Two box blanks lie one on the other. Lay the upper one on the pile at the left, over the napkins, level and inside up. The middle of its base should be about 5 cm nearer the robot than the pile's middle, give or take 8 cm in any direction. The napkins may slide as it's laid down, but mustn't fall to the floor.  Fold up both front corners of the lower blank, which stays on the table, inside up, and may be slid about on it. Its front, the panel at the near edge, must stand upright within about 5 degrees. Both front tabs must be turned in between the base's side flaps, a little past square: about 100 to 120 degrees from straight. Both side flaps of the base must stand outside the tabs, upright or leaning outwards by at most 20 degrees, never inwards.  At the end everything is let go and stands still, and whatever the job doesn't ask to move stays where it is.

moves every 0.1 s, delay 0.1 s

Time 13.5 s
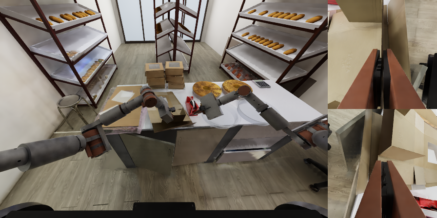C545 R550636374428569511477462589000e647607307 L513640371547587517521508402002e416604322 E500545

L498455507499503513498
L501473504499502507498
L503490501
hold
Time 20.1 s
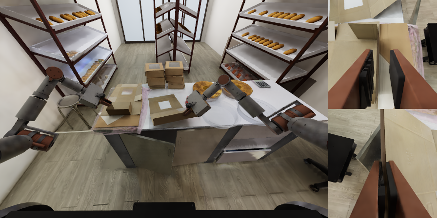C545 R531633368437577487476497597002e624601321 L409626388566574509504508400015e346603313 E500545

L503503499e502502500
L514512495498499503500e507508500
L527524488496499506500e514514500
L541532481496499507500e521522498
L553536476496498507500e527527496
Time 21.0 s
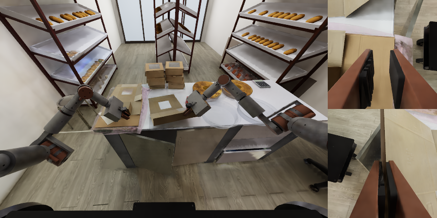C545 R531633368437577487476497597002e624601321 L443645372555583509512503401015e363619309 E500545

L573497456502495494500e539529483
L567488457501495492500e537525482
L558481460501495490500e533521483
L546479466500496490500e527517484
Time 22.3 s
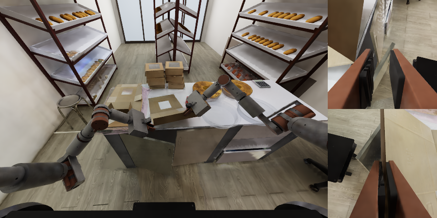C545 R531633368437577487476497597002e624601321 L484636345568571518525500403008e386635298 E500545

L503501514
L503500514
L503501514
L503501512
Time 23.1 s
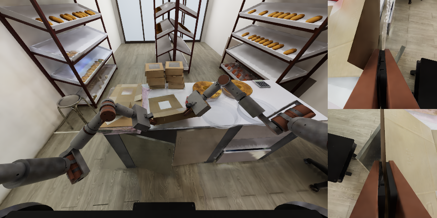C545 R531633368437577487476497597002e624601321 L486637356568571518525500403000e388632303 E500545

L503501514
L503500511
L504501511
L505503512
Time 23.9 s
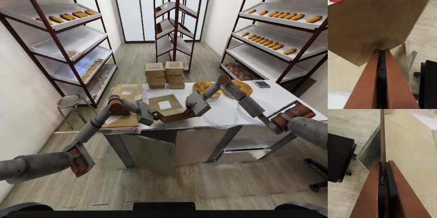C545 R531633368437577487476497597002e624601321 L490639366568571518525500403000e392627308 E500545

L505502511
L507502509
L510502508
L512501508
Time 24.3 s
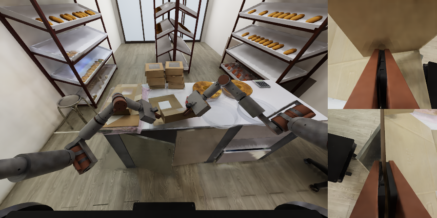C545 R531633368437577487476497597002e624601321 L493640371568571518526500403000e394625310 E500545

L512501508
L510501507
L504502500
L500502495
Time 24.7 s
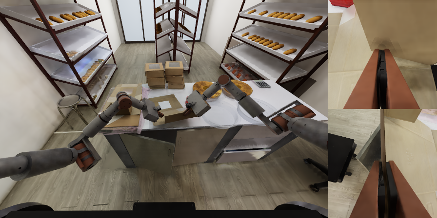C545 R531633368437577487476497597002e624601321 L497641374568571518526500403000e398624311 E500545

L495501494
L490502494500500499500
L488502494
L486503494501500498500
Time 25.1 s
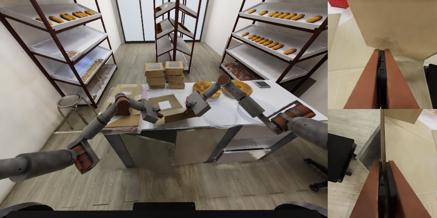C545 R531633368437577487476497597002e624601321 L495640371569570518525500403000e396626309 E500545

L487503493
L487503493500500498500
L491501495
L490502496
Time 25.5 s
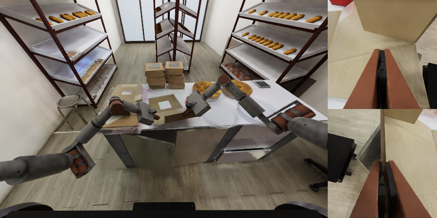C545 R531633368437577487476497597002e624601321 L490641369571568519525500403000e390629306 E500545

L488502494501500499500
L487503494501500498500
L487503493
L487502493500500498500
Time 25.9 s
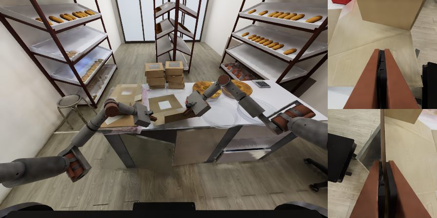C545 R531633368437577487476497597002e624601321 L485642366573566519525501403000e386631303 E500545

L487502494
L490503496
L492505495
L492507493
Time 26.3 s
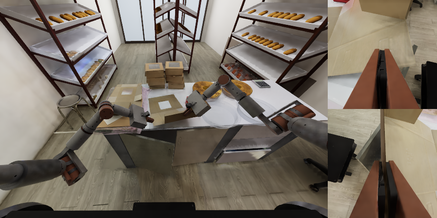C545 R531633368437577487476497597002e624601321 L480643364574565519525500403000e382633300 E500545

L491509493
L490509493
L490509493
L490509493
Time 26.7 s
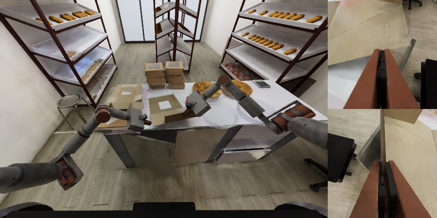C545 R531633368437577487476497597002e624601321 L477646361574565519525500403000e378635296 E500545

L492507494
L501507498
L508509501
L509510502
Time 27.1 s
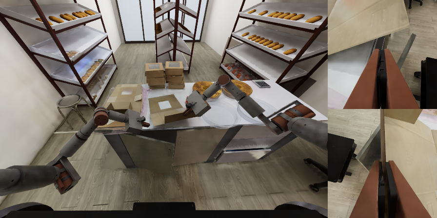C545 R531633368437577487476497597002e624601321 L475649360574565519525500403000e376637293 E500545

L511509501
L511510501
L511510501
L509508501
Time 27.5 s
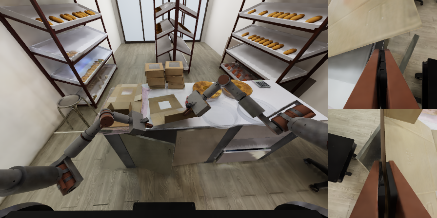C545 R531633368437577487476497597002e624601321 L479653361574565519525500403000e379637293 E500545

L508485503
L507463505
L514459511
L520467514
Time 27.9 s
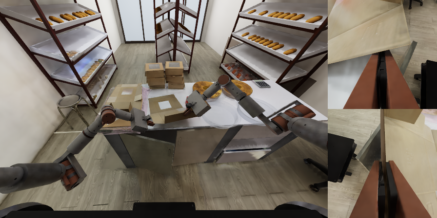C545 R531633368437577487476497597002e624601321 L483646362573565519525500403000e383635297 E500545

L518480511
L514489508
L512493506
L512493505
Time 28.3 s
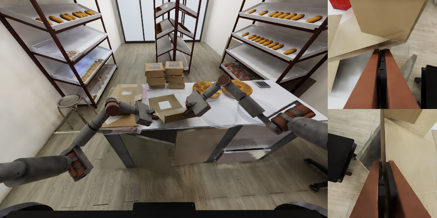C545 R532633368437577487476497597002e624601321 L489638366574565519525500403000e389631304 E500545

L507495503
L501493501
L498490501
L500474495499500503500
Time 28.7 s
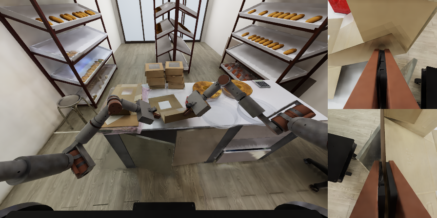C545 R532633368437577487476497597002e624601321 L492636367574565519525500403000e392628307 E500545

L502460487498500507500
L514461488499500508540
L525470490499500507540
L529473490499501507527
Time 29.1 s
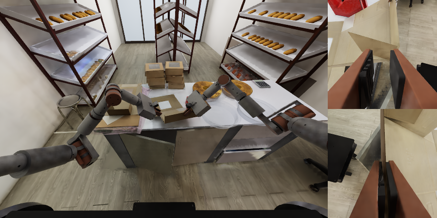C545 R532633368437577487476497597002e624601321 L495622363567572518526499403027e399619315 E500545

L529473490499501508500
L518483495500501504500
L506493499e502492505
Le496497503
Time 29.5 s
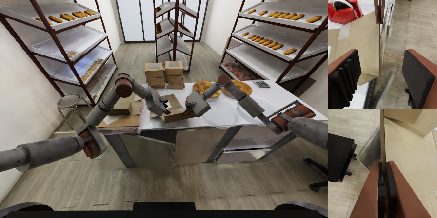C545 R532633368437577487476497597002e624601321 L504613360562577516525500403042e410610321 E500545

hold
hold
hold
L508511503499499501500e506500499
L526535508500499504500e517502494
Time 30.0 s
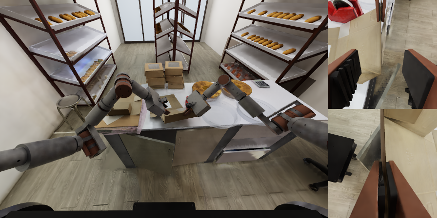C545 R531633368437577487476497597002e624601321 L504615361561578516525500403042e410610321 E500545

L536552510501499507500e525503491
L528545506501499506500e521502492
L513520502e510501497
L503504500
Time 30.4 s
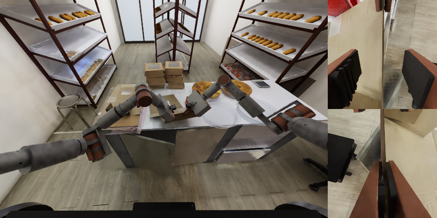C545 R532633368437577487476497597002e624601321 L515632364555582518527503404042e416610318 E500545

hold
hold
hold
L500500500500500500460
L500500500500500500460
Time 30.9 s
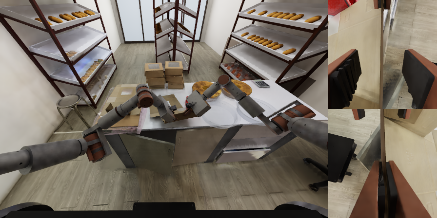C545 R532633368437577487476497597002e624601321 L515632364555582518527503404033e417611318 E500545

L500500500500500500477
hold
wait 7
R500500500500500500514
R500500500500500500513
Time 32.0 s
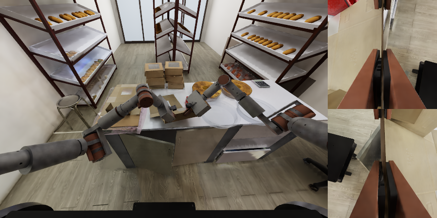C545 R532633368437577487476497597006e624601321 L515632364554582518527503404002e417611318 E500545

R500500500500500500505
hold
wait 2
R507478502
R515457503
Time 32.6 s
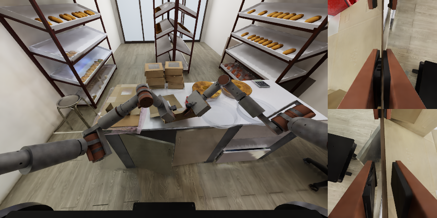C545 R532631368437577486476498597015e624600322 L515632364554582518527503404002e417611318 E500545

R522457498
R525466491
R525471484497499504485
R524471479495498509485
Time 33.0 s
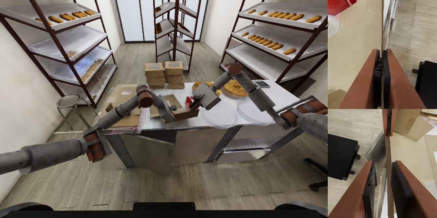C545 R540615365436575486476498597007e630594322 L515632364554582518527503404002e417611318 E500545

R515484488497499506500
R505498498
hold
hold
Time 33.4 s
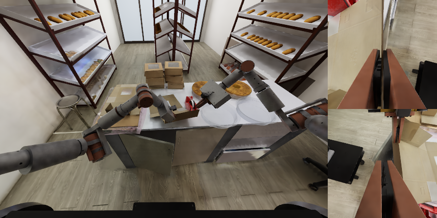C545 R547607361431570482473499596000e639593321 L517630363554582519528503404002e419609317 E500545

hold
R508516503e506505495
R527552509e520516483
R544581510e530522474
R541570504e526517477
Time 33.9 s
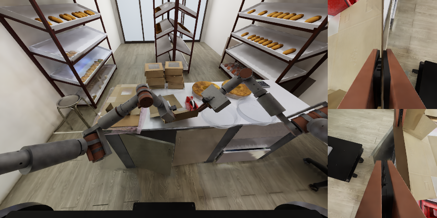C545 R552623364431570482473498596000e640598317 L515632364554582518527503404002e417611318 E500545

R521533499e512508489
R505506500
hold
hold
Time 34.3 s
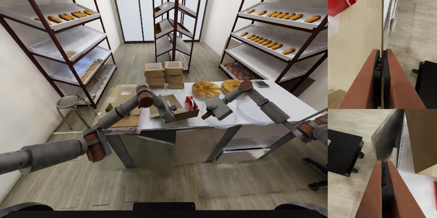C545 R562635364432571481473500596000e648600313 L517630363554582519528503404002e419609317 E500545

hold
R496501504
R492501509
R490500511
R490500511
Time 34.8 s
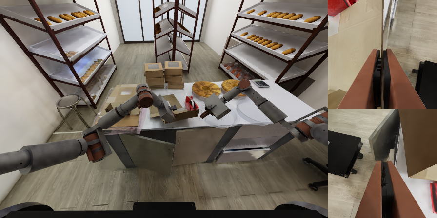C545 R560635367432570481474500596000e646600314 L517630363554582519528503404002e419609317 E500545

R490500511
R490500511
R493499506
R493499506
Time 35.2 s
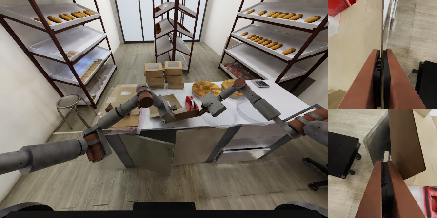C545 R556635371431570481474500596000e640599318 L517630363554582519528503404002e419609317 E500545

R492501510
R490501511
R489499510
R490499510
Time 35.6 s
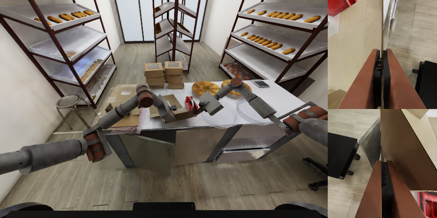C545 R553635375431570481474500596000e635598320 L517630363554582519528503404002e419609317 E500545

R490500511
R493500507
R492501505
R490502507
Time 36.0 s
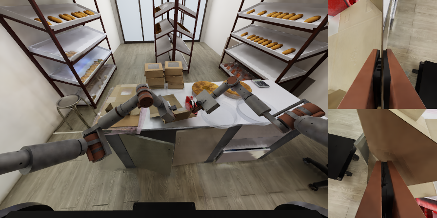C545 R549635378432570481474500596000e630596323 L517630363554582519528503404002e419609317 E500545

R488502508
R488502508
R488503508
R488503508
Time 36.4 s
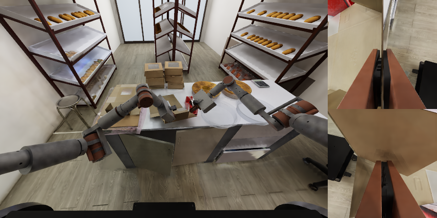C545 R545637381432570481473500596000e625594325 L517630363554582519528503404002e419609317 E500545

R489501506
R488501504
R486501502
R485501501
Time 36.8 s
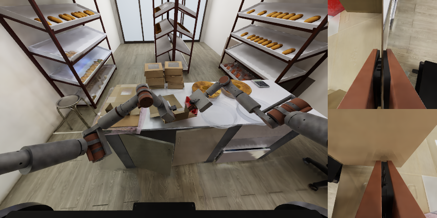C545 R540638384432570481473500596000e619593326 L517630363554582519528503404002e419609317 E500545

R486502501
R488502501
R495501498
R501501496
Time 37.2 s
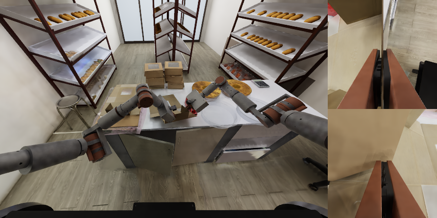C545 R535638384432570481473500596000e615592327 L517630363554582519528503404002e419609317 E500545

R509502498
R514503500499500501500
R514502501
R514502501499500502500
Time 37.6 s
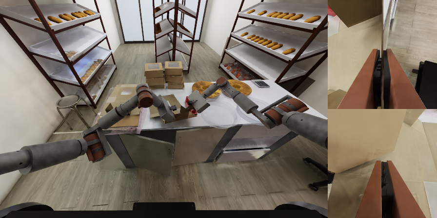C545 R538640383431570481473500596000e617593326 L517630363554582519528503404002e419609317 E500545

R514501501
R515502501499500502500
R511501501
R510502501
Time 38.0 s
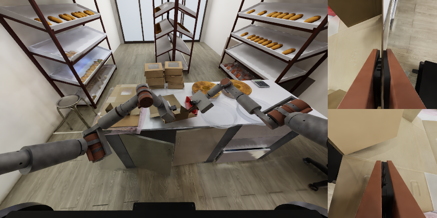C545 R544640384430568480472500596000e620594326 L517630363554582519528503404002e419609317 E500545

R512502501500500502500
R514502502
R515502502499501502500
R514501501
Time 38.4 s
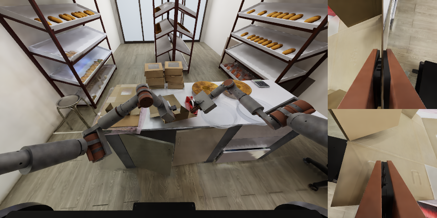C545 R549641384428566479473500596000e623594325 L517630363554582519528503404002e419609317 E500545

R514501501500500502500
R511501501
R510504500
R511507499
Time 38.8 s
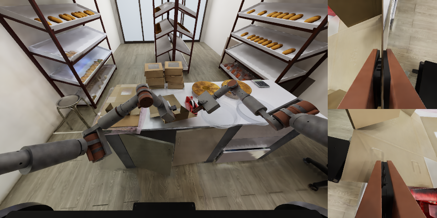C545 R554641385426565479473500596000e625594325 L517630363554582519528503404002e419609317 E500545

R512509499
R512508499
R512508498
R512508498
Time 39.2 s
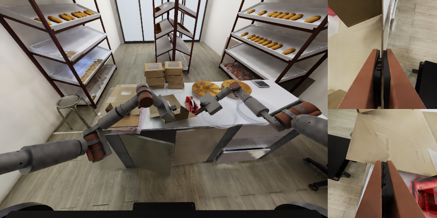C545 R559645384426564479473500596000e627595324 L517630363554582519528503404002e419609317 E500545

R509507499
R500508498
R493509497
R490510496
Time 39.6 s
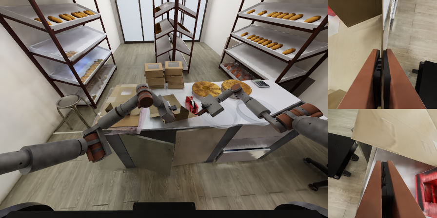C545 R561648383426564479473500596000e629597323 L517630363554582519528503404002e419609317 E500545

R490509496
R490509495
R490510495
R491509496
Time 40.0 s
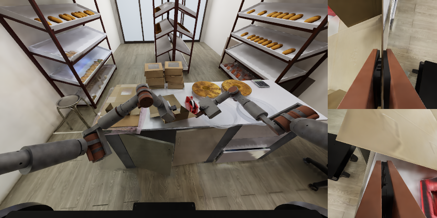C545 R557651382426564479473500596000e628599322 L517630363554582519528503404002e419609317 E500545

R492485499
R491463501
R483461503
R477468503
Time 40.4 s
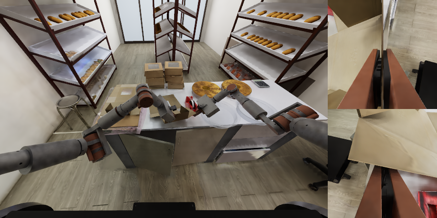C545 R553644381426564479473500596000e627598322 L517630363554582519528503404002e419609317 E500545

R480480501
R485489499
R487493499
R488493499
